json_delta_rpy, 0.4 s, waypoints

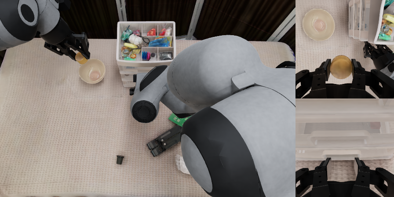R 506 -51 35, 59 -4 -81, -6 -100 0, 40. L 523 161 279, -1 -26 -97, -6 -96 26, 35. Camera 140 -47 839, 37 -1 -93, -5 -100 -1

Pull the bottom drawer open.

{"right": {"position": {"x": 7.2, "y": 0.4, "z": -8.0}, "rotation": {"roll": 0.0, "pitch": 1.1, "yaw": 0.6}, "grip": 0.48}, "left": {"position": {"x": -0.4, "y": -0.1, "z": -0.1}, "rotation": {"roll": 0.0, "pitch": 0.1, "yaw": 0.0}, "grip": 0.00}}
